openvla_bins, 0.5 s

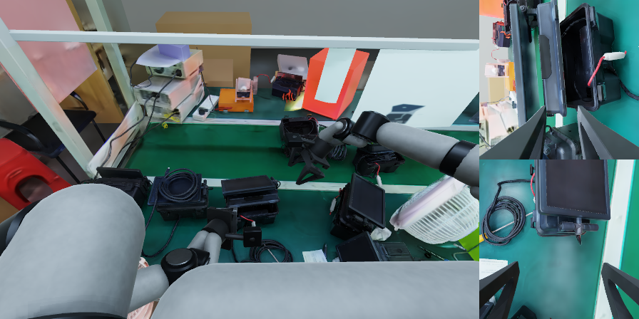R 172 40 663, -52 69 50, -11 -64 76, 79. L -18 157 613, 38 -18 91, 0 98 20, 30. Base. Camera 713, 1 -70 -72

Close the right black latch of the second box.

128 128 128 128 128 128 227 185 163 146 146 86 143 85 128 128 128
